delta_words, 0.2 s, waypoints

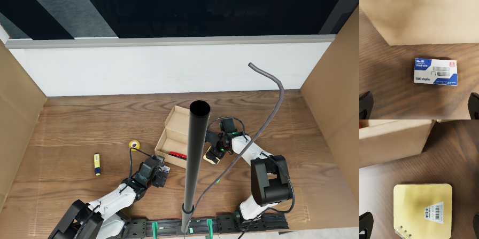R 174 934 453, -28 92 25, 56 -6 83, 93. L -94 950 354, 24 76 61, 92 1 -38, 83. Camera 1008, 1 83 56, 100 -1 0

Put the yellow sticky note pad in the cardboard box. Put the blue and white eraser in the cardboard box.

R right 11 down 17 near 1 tipleft 1 open 1 L right 20 up 9 away 12 tipaway 1 cw 4 tipright 2 close 1
